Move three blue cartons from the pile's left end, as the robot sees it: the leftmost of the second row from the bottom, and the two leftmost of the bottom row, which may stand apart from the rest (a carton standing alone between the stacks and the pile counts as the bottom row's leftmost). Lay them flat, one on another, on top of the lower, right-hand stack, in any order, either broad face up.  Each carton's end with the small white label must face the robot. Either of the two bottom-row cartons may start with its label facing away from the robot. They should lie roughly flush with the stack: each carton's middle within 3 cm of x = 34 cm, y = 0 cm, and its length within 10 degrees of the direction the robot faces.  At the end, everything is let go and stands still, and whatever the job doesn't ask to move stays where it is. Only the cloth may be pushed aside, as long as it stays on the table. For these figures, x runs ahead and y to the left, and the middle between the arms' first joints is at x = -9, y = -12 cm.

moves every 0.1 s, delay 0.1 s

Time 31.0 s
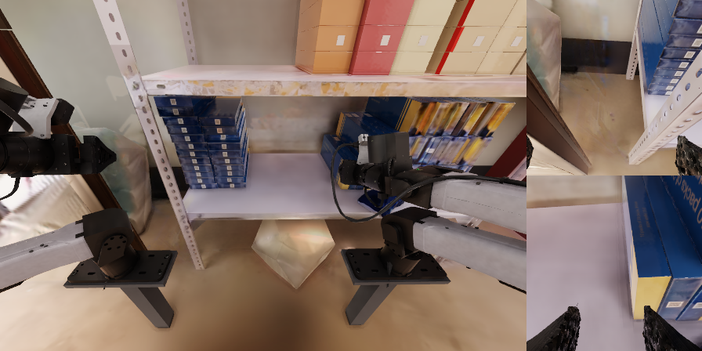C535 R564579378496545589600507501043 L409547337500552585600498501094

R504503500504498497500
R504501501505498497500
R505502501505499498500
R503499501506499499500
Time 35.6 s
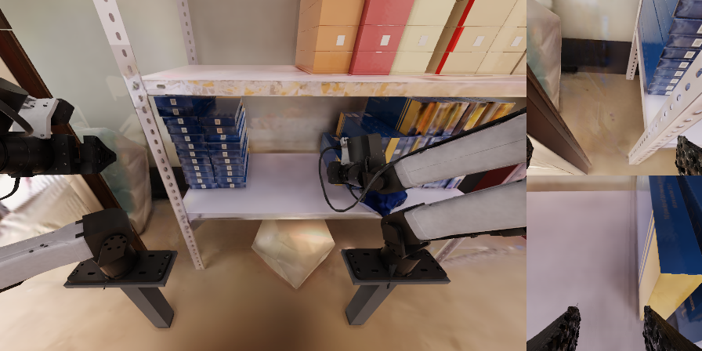C535 R558587387495550586600504504043 L409547337500552585600498501094

R519514491494507497500
R520510493495508497500
R519508494496507497500
R515508495496506497500
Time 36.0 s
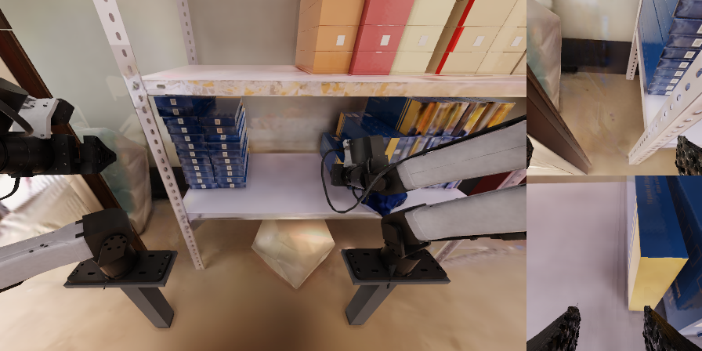C535 R561588386498552585600503501043 L409547337500552585600498501094

R513508495496505497500
R510508495496504497500
R509508495496504497500
R509508495496504497500
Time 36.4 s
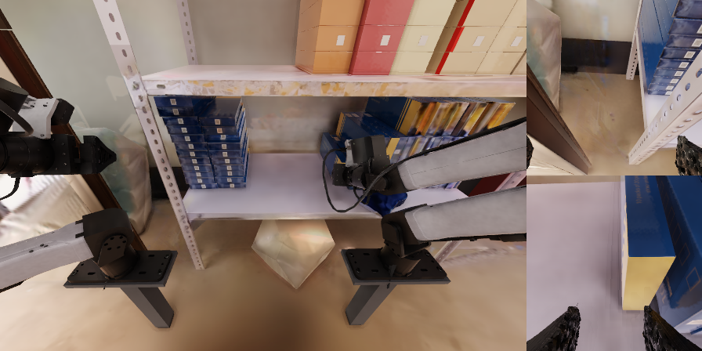C535 R563588386499552585600503499043 L409547337500552585600498501094

R509508495496504497500
R508507495497503498500
R506504497498503499500
R504502498
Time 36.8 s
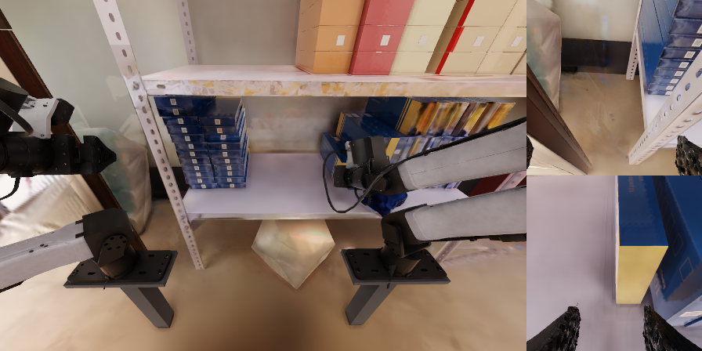C535 R564590385502554584600501497043 L409547337500552585600498501094

hold
hold
R499498501
R499498501
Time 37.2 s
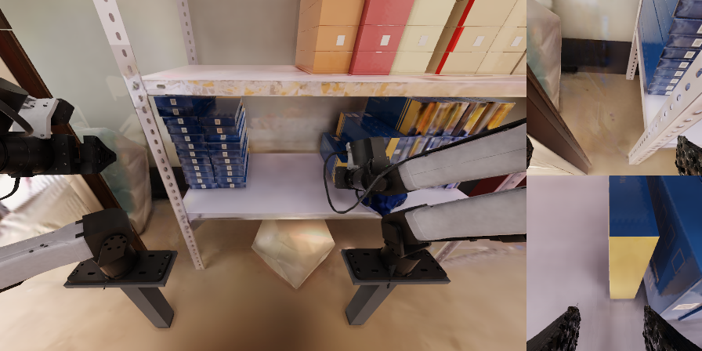C535 R565591384504555583600500495043 L409547337500552585600498501094

R498498501
R498498501
R499499501
hold
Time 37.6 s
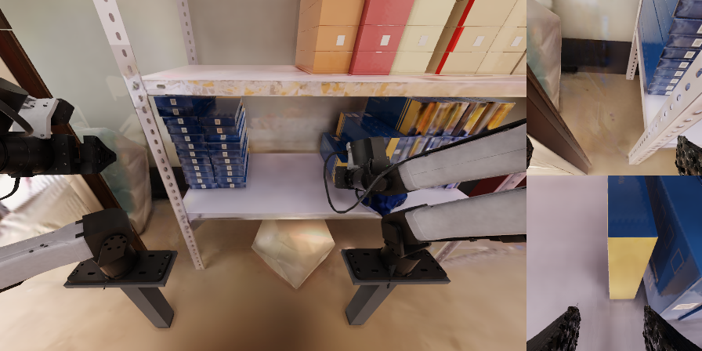C535 R565591384504555583600500495043 L409547337500552585600498501094

hold
R498499501
R498499501
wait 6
R501498502500503500500
R502497503500507500500
R502495504501511500500
R503492506501513500500
R505490507502515500500
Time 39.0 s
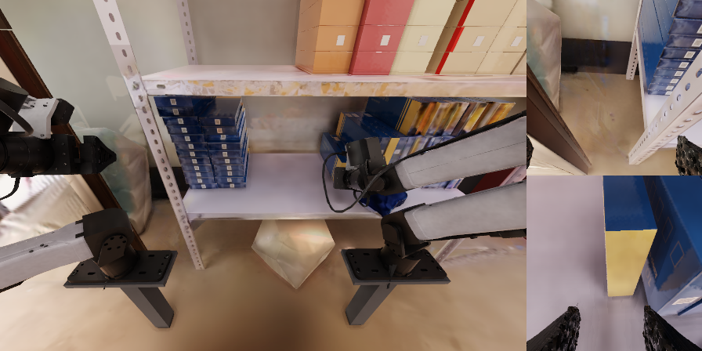C535 R565591384508556582599500490043 L409547337500552585600498501094

R508491505501516500500
R507495502500512500500
R507497500499508499500
R507501510499505499500
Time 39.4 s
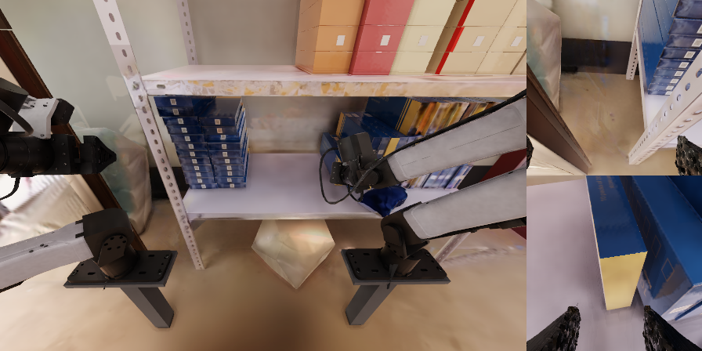C535 R566589386518554582598502478043 L409547337500552585600498501094

R505503521498503498500
R503494530
R501480535
R496475534504496502500
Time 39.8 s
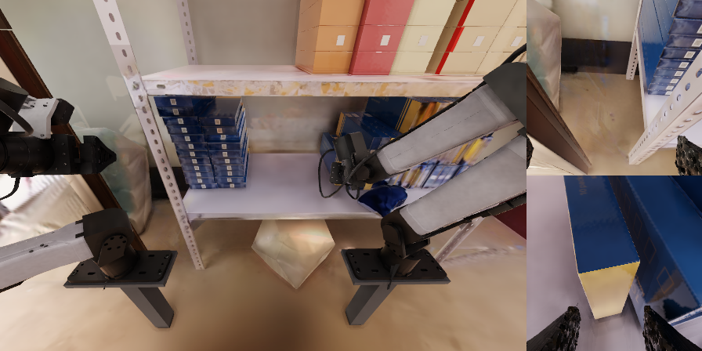C535 R569591391524557579596498473043 L409547337500552585600498501094

R494481530502493501500
R491495520499489500500
R488502515499487500500
R486504513499485500500
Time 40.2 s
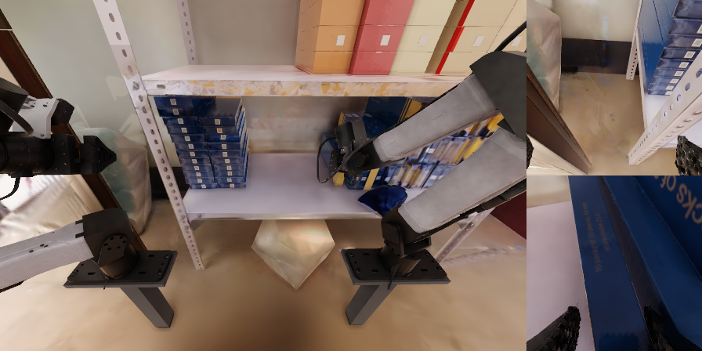C535 R568586399521555581597500475043 L409547337500552585600498501094

R485505512500484500500
R484505512500483501500
R483506511501482501500
R485505508500485501500
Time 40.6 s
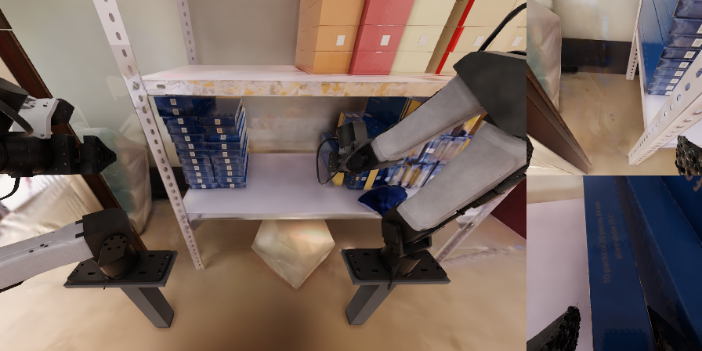C535 R567588402514555582599499484043 L409547337500552585600498501094

R487504504500489501500
R490503501500492501500
R493503500499494500500
R494504499499494500460
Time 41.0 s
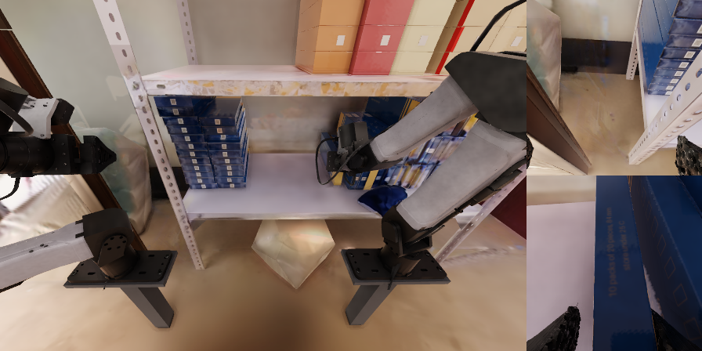C535 R565588403508554584600500490043 L409547337500552585600498501094

R494505499499495500460
R495505498498495501476
R497504498498497500480
R497504498498497500480
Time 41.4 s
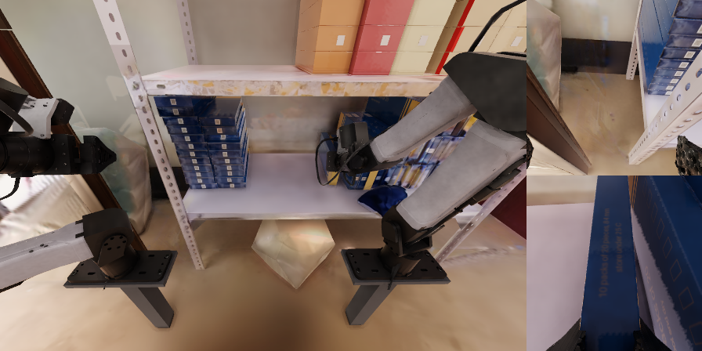C535 R564588404506554584600500493020 L409547337500552585600498501094

R497504498498498500480
R497494498500498500490
R497484498502498500490
R498484498
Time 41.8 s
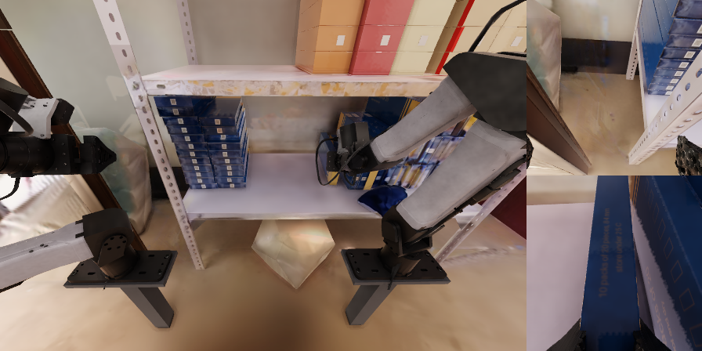C535 R564588403505554584600500494020 L409547337500552585600498501094

R499485499
R501486502503501500490
R502487503504502500490
R502487503504502500490
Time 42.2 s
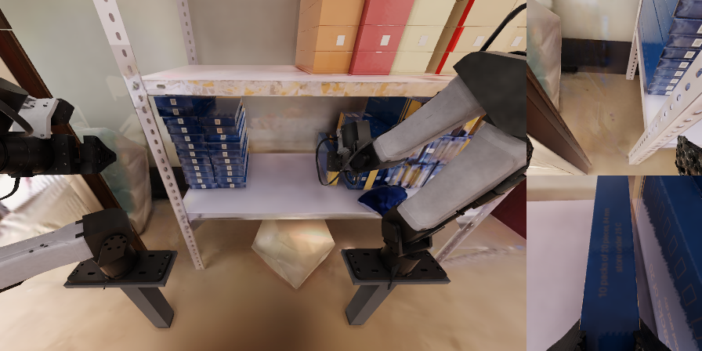C535 R563587402503555583600500497020 L409547337500552585600498501094

R502487503504502500490
R502487503504502500490
R502488504504502500490
R501489505504502500490
